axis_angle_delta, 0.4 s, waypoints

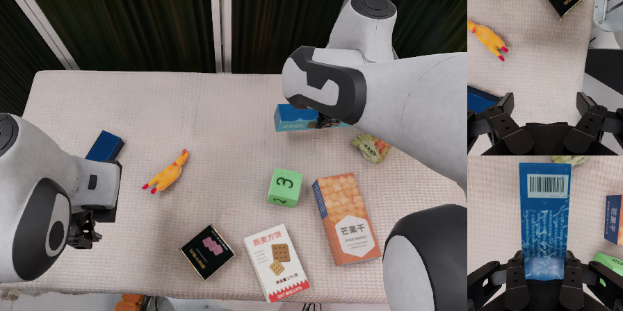R 581 -224 121, -2 4 -100, -100 -9 2, 40. L 322 234 204, 0 0 -100, -100 0 0, 79. Camera 169 -20 847, 39 0 -92, 0 -100 0

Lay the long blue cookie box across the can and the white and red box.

right position: -15.9 8.6 1.0; rotation: -0.31 -0.13 -0.94 7.0; gripper: 0.0
left position: 0.0 0.0 0.0; rotation: -0.55 0.61 0.57 0.1; gripper: 7.9
